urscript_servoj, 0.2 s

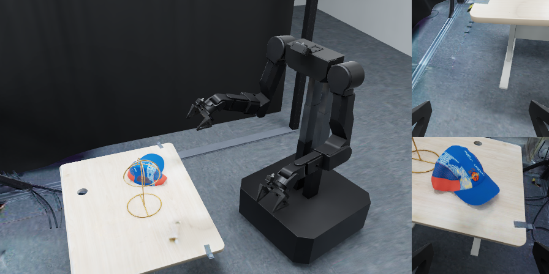R joints -10 11 -2 -104 -2 0 56, 608 -286 194, 84 -12 -52, -5 -99 14, 99. L joints 5 -8 1 85 -1 0 -34, 603 275 61, 83 10 -54, 2 -99 -15, 99. Torso joints 111. Base. Camera 1560 1181 1302, -47 -68 -56, -82 57 0
servoj([-0.1732, 0.1884, -0.0377, -1.8068, -0.0375, 0.0016, 0.9752]) # right
rq_move(2) # right
servoj([0.0902, -0.1412, 0.0128, 1.4905, -0.0097, -0.0051, -0.5931]) # left
rq_move(1) # left
set_torso([0.111])
set_base([0.000, 0.000, 0.0000])

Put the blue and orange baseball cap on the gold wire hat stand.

rq_move(2) # left
set_base([0.009, -0.004, 0.0189])
